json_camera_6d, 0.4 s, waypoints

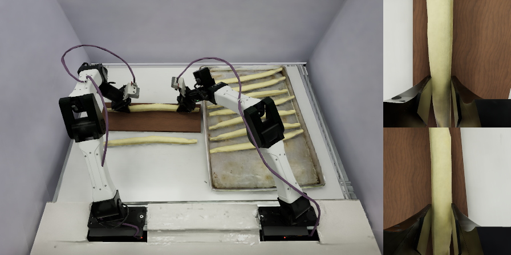R -61 -94 991, -85 20 48, 8 -87 49, 27. L -285 -91 995, 61 33 72, 7 88 -47, 27. Camera 859, 1 -50 -87
{"right": {"position": [-0.061, -0.094, 0.991], "rotation": [-0.517, -0.454, -0.726, 0.076, -0.868, 0.490], "gripper": 0.027}, "left": {"position": [-0.285, -0.091, 0.995], "rotation": [0.790, -0.338, -0.511, 0.074, 0.881, -0.468], "gripper": 0.027}}

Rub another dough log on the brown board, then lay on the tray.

{"right": {"position": [-0.063, -0.096, 0.995], "rotation": [-0.523, -0.431, -0.735, 0.075, -0.883, 0.464], "gripper": 0.012}, "left": {"position": [-0.287, -0.091, 0.994], "rotation": [0.796, -0.345, -0.497, 0.088, 0.879, -0.469], "gripper": 0.012}}
